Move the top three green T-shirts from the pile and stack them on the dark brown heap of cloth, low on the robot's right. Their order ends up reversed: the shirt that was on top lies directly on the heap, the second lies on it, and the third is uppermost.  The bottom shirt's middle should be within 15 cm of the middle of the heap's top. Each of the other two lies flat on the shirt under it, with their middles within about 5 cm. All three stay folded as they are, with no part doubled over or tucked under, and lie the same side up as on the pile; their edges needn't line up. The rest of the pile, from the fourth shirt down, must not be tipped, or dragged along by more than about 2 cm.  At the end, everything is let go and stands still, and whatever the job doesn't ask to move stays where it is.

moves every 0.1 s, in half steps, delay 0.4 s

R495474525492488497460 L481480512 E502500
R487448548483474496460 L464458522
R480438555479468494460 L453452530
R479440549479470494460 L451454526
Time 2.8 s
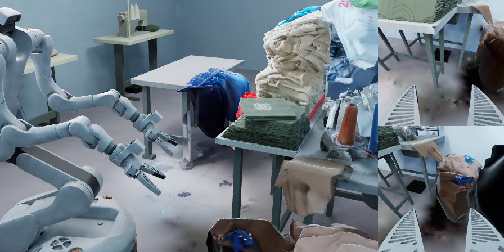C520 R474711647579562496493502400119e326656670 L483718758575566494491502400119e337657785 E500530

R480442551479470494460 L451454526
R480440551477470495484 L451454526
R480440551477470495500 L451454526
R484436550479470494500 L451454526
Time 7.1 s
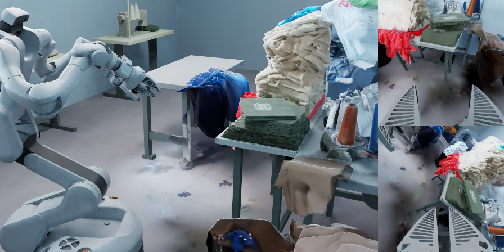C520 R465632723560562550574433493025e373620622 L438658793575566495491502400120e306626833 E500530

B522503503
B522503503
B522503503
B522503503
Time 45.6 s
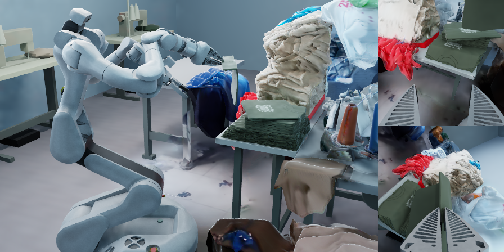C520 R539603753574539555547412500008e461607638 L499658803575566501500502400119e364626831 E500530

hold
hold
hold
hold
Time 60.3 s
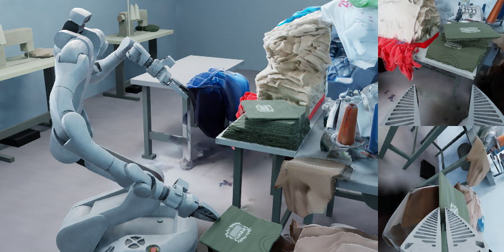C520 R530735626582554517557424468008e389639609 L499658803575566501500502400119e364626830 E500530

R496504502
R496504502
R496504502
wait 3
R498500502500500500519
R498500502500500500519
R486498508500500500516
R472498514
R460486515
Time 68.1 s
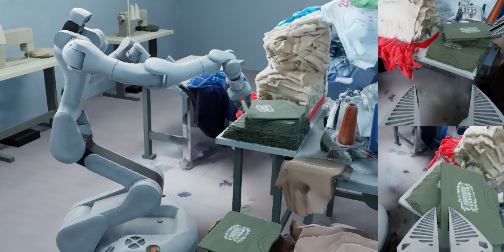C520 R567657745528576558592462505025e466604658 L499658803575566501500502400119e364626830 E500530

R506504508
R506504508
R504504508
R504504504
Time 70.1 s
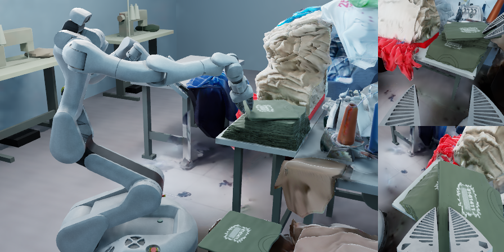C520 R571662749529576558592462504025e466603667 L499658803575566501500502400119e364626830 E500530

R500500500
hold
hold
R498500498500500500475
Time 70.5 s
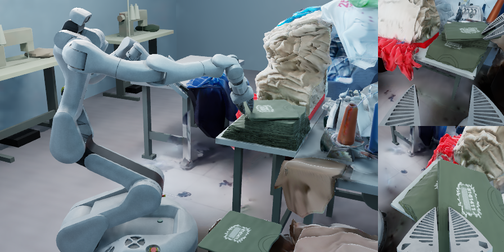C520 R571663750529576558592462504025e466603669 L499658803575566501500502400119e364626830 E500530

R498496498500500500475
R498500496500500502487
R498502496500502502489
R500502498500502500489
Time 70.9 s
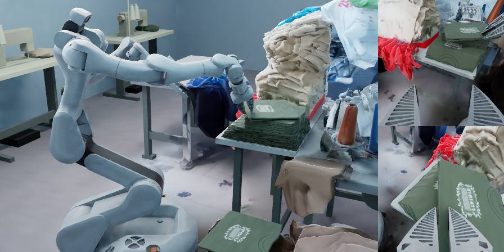C520 R571663750529576558592462504020e466603669 L499658803575566501500502400119e364626830 E500530

R500502498500500500489
R500504498
hold
hold
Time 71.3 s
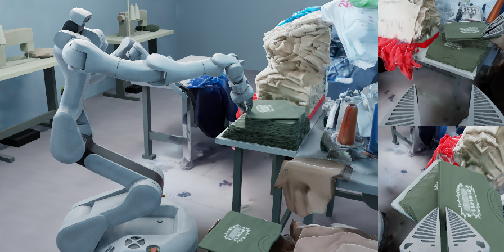C520 R571662750529576558592462504012e466603669 L499658803575566501500502400119e364626830 E500530

hold
R496490500
R492480500
R484476498
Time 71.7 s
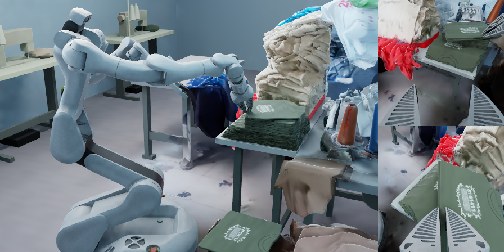C520 R571662750529576558592462504012e466603668 L499658803575566501500502400119e364626830 E500530

R478474498
R470490498
R464504499
R468512500
R474514500
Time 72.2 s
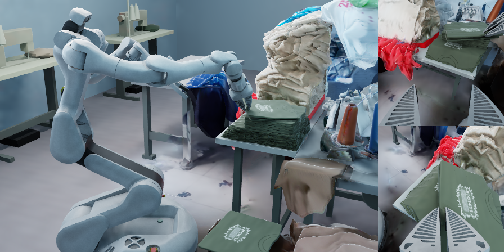C520 R569659750529576557592461505012e466604664 L499658803575566501500502400119e364626830 E500530

R484510500502502502516
R492506502502502502516
R488502506502502486540
R480498512502502470532
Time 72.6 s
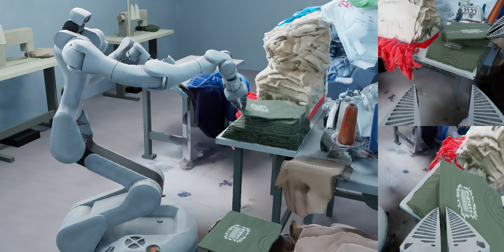C520 R564659749529577557592461505012e465607657 L499658803575566501500502400119e364626830 E500530

R472508514501500464519
R472512516501500464505
R474518522501500464500
R476522526501500464500
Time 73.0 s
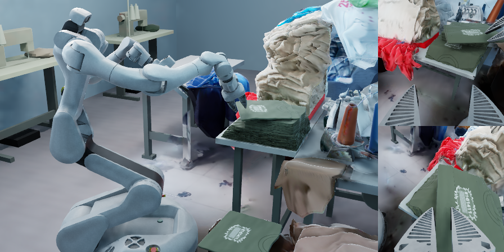C520 R562659751535574557589455504044e463611653 L499658803575566501500502400119e364626830 E500530

R478524526501500464500
R480522526501500466500
R484518516502500480500
R486516514502500484500
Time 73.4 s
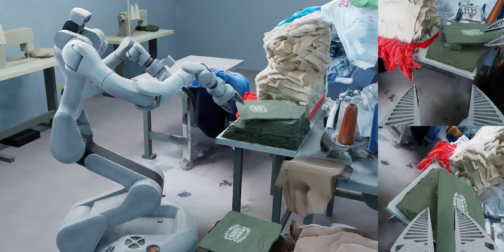C520 R559659755555561558573432503055e455622643 L499658803575566501500502400119e364626830 E500530

R492510516500500480500
R488514518500498480500
R490506514502498486500
R490508512502500488500
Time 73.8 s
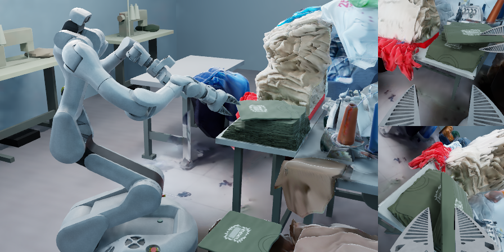C520 R557662759566548558557418502055e448630641 L499658803575566501500502400119e364626830 E500530

R494508512502500486500
R494512512502500486500
R494512512502500484500
R490510512500498486500
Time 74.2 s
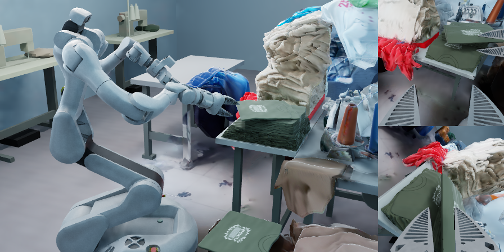C520 R556663761571539558546411502055e445634642 L499658803575566501500502400119e364626830 E500530

R490508508500498494500
R496502506
R496500504
R496500504
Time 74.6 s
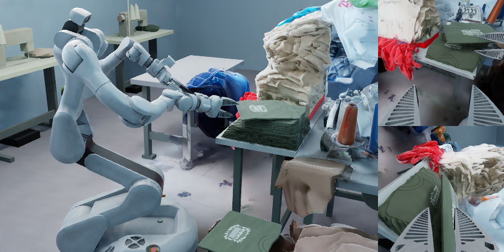C520 R556664763576530558536407502055e442637643 L499658803575566501500502400119e364626830 E500530

R496500504
R496500502
hold
hold
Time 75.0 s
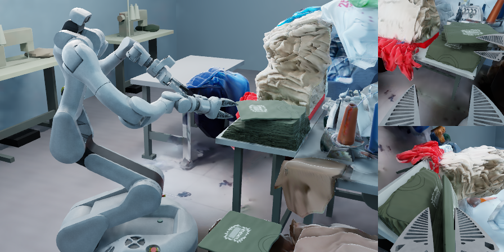C520 R556665763576529558534406502055e442637643 L499658803575566501500502400119e364626830 E500530

hold
hold
R522496502500500492495
R544494501502500484495
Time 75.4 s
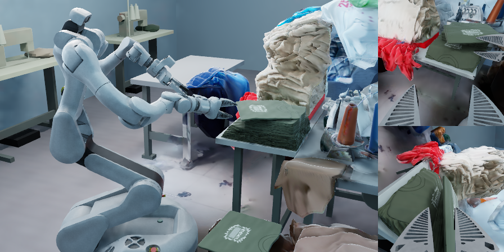C520 R555665763576529558534406502055e441638643 L499658803575566501500502400119e364626830 E500530

R552498499500500482491
R550498501500500484495
R532498502500500492500
R514486502500500494495
R504474502500500490494
R502470500500500492485
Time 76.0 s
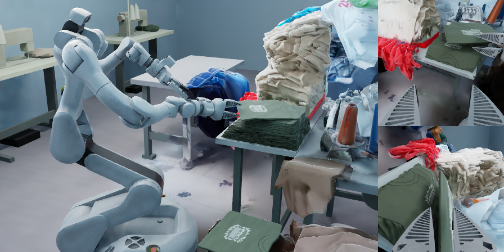C520 R564664763579520559524403501044e442638646 L499658803575566501500502400119e364626830 E500530

R500474498500500498489
R504476494498502502469
R506478494498502504475
R510468494500502506492
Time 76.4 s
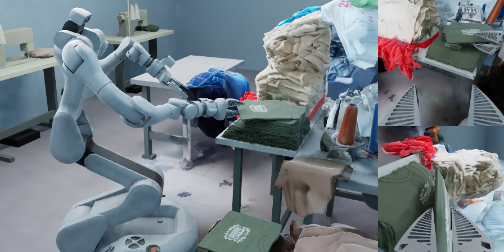C520 R565661764579516559520402501035e442638647 L499658803575566501500502400119e364626830 E500530

R512464494500502508492
R512472494500502504492
R510484494
R508494494
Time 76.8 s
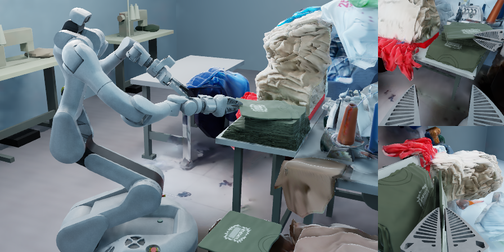C520 R564658765578518560521402502009e443637646 L499658803575566501500502400119e364626830 E500530

R508494494
R508494494
R508496494
R506496496
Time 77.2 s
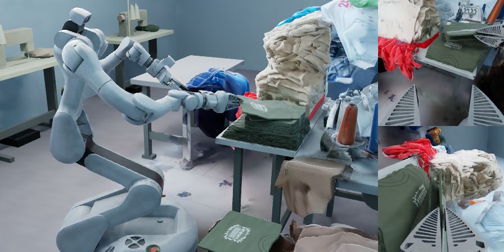C520 R565655765578520560524403502009e445635646 L499658803575566501500502400119e364626830 E500530

R504498496
hold
hold
hold
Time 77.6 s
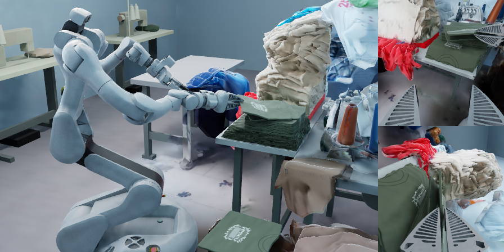C520 R565654764578520559524403502009e445635645 L499658803575566501500502400119e364626830 E500530

hold
R496454500500500514492
R492408500500500528492
R478372502500500524492
R464376503498500518492
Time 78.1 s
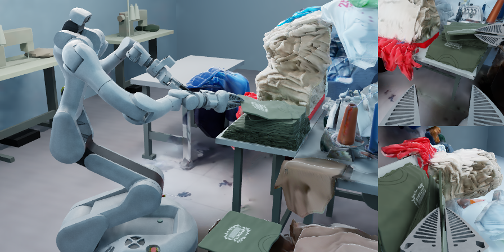C520 R565654764578520559524403502009e446634645 L499658803575566501500502400119e364626830 E500530

R450382497500498512492
R444384491500498508492
R442396475500500506492
R443396463500500504492
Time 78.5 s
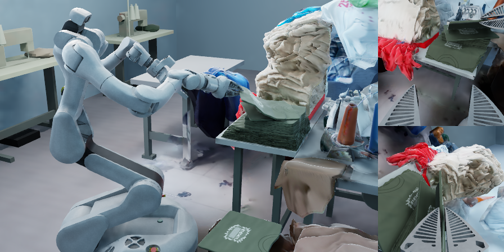C520 R563638763574534558540408502009e452626644 L499658803575566501500502400119e364626830 E500530

R451408445
R459414435
R479452456
R494484484
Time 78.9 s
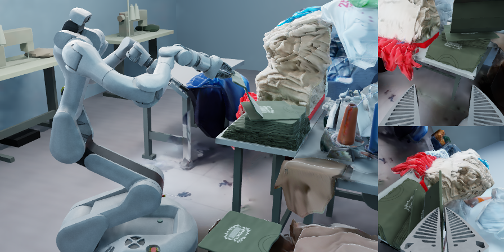C520 R551617760571539559547412502009e457616640 L499658803575566501500502400119e364626830 E500530

R498500498
hold
hold
R514502484500502500492e498500494
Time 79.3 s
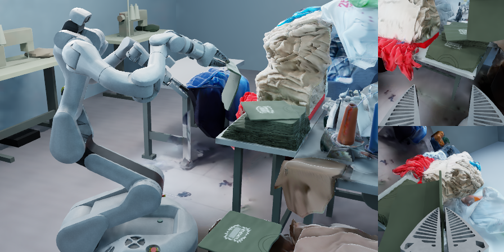C520 R545604751571539559547412502009e458610633 L499658803575566501500502400119e364626830 E500530

R551510431500510506492e488502476
R598522355500522512492e473504452
R629538274500532518492e457504429
R630544206500538522492e443498413
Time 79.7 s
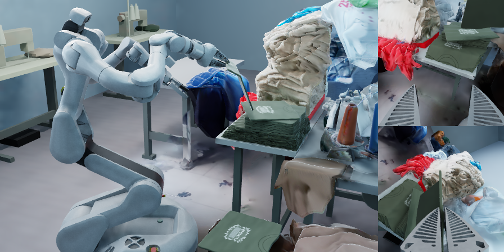C520 R545604750571539558547412502009e458610632 L499658803575566501500502400119e364626830 E500530

R575536303500524514492e459500443
R557530279500524514492e451494441
R545512209502530516492e435482425
R537512269500526510492e449486445
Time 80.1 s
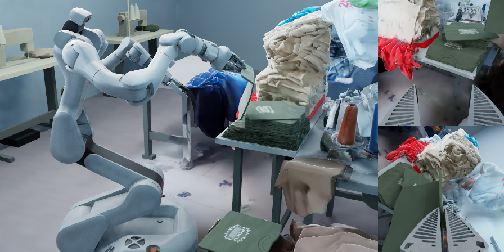C520 R565605717576545547554416492009e453609623 L499658803575566501500502400119e364626830 E500530

R505508282498522508492e445482449
R482478248500522506492e433472441
R472458214498528504492e427462439
R461472288498520504492e441468457
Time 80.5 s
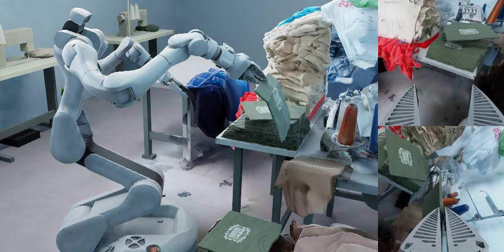C520 R577606669580551533558421480009e442606609 L498658803575566502500502400119e364626830 E500530

R470480374498512502492e464478474
R485500450e484492490
R496506490
R498506500
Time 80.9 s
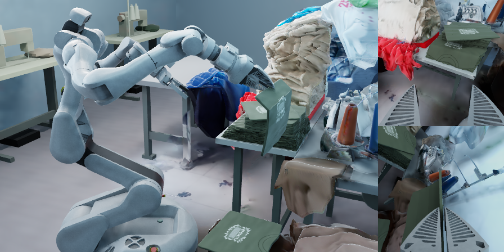C520 R574599622583552521556423471009e432601599 L498658803575566502500502400119e364626830 E500530

R500506500
R500506500
R500506500
R500504500
